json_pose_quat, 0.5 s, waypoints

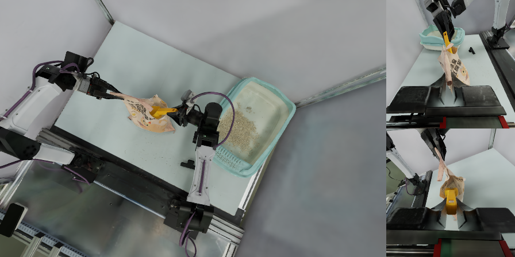R 407 -32 235, -1 99 -13, 94 -3 -33, 21. L 372 179 254, 12 -99 -8, -99 -11 -13, 12. Camera 313 -176 907, 11 4 -99, 44 -90 1
{"right": {"position": [0.407, -0.032, 0.235], "rotation": [0.542, -0.611, -0.435, -0.379], "gripper": 0.021}, "left": {"position": [0.372, 0.179, 0.254], "rotation": [0.416, 0.517, -0.520, 0.538], "gripper": 0.012}}

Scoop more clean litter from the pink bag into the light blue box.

{"right": {"position": [0.416, -0.042, 0.257], "rotation": [0.536, -0.576, -0.457, -0.415], "gripper": 0.000}, "left": {"rotation": [0.415, 0.517, -0.520, 0.538], "gripper": 0.000}}
